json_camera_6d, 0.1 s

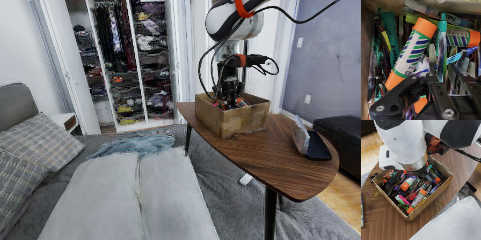R 192 -52 686, 13 96 24, -91 21 -37, 24. Camera 315, -4 -92 -40
{"arm": {"position": [0.192, -0.052, 0.686], "rotation": [0.401, 0.168, -0.901, -0.908, 0.207, -0.365], "gripper": 0.024}}

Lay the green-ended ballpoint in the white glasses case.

{"arm": {"position": [0.194, -0.054, 0.683], "rotation": [0.401, 0.169, -0.900, -0.908, 0.207, -0.365], "gripper": 0.024}}
